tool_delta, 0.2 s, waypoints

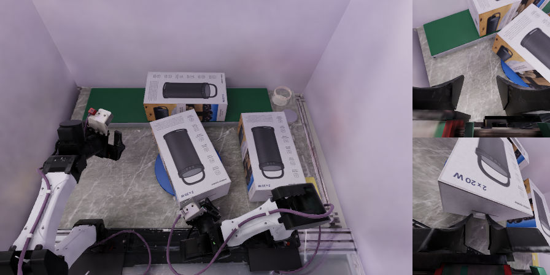R 26 868 295, -28 27 92, 77 -51 39, 34. L -298 755 468, 28 54 79, 94 0 -33, 85. Camera 956, 4 83 55, 100 -5 0

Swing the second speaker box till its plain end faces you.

R503507504497502503491 L500500500500500500501
